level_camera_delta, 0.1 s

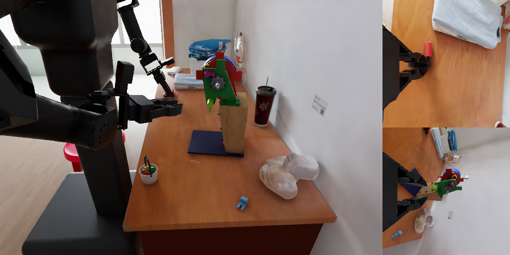R -48 302 637, 80 21 56, 57 0 -82, 29. L -135 529 1299, 45 89 4, 11 -1 -99, 10. Camera 552, 0 51 86, 100 1 0

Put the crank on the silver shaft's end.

R499491504499497495510 L499492499500500500494
